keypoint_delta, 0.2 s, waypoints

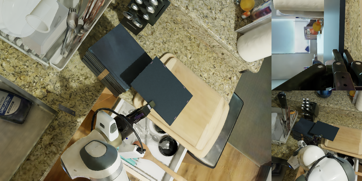R 361 786 109, 82 11 57, -8 99 -8, 7. Camera 1000, 36 92 18, 93 -36 0

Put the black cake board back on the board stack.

R470503535505504492506490494
